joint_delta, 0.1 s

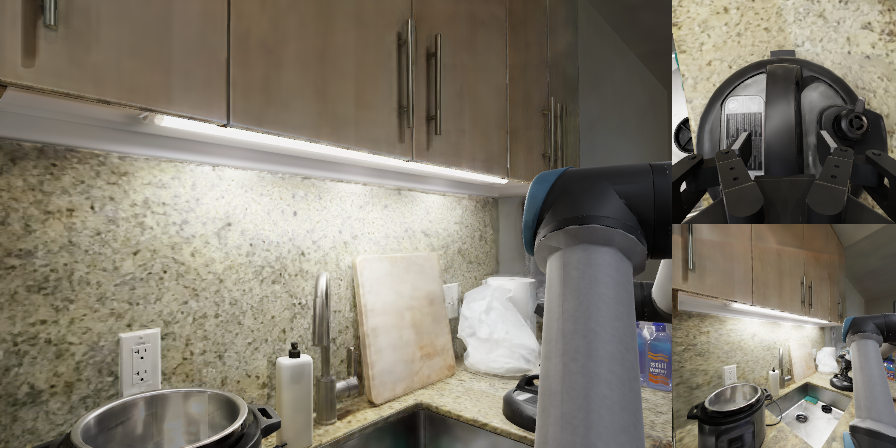R joints -254 -48 72 -125 -71 -58, 422 -699 99, 37 -9 -93, -25 -97 0, 58. Camera 25 386 436, 72 -69 2, -69 -73 0

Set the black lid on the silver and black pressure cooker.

R500500500500500500487
